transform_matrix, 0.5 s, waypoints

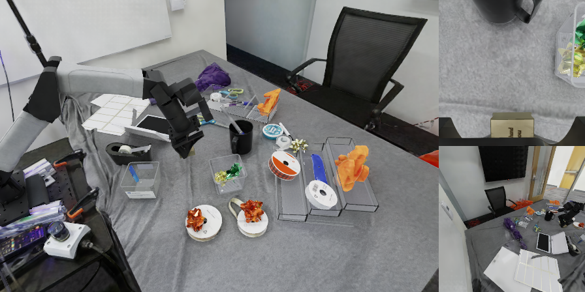R 486 -156 73, 28 -11 -95, -36 -93 1, 46. Camera 269 -727 623, 40 63 -67, 81 -58 -6
matrix: 0.892 -0.357 0.276 0.486 -0.338 -0.934 -0.115 -0.156 0.299 0.009 -0.954 0.073; gripper: 0.046

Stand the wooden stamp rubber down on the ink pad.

matrix: 0.884 -0.357 0.301 0.486 -0.337 -0.934 -0.116 -0.154 0.322 0.001 -0.947 0.088; gripper: 0.038
